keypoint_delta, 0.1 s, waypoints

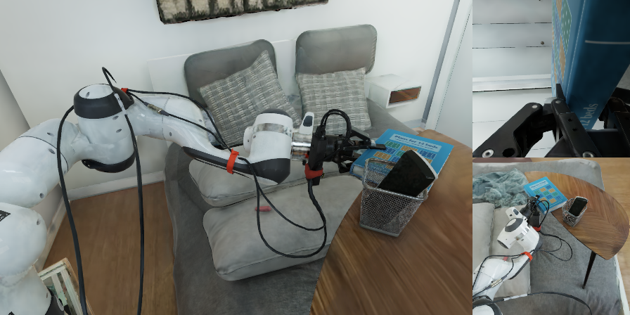R 341 393 637, 98 6 -21, -6 100 3, 32. Camera 391, -3 51 86, 100 7 0

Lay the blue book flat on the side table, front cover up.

R501503500500474500500519500
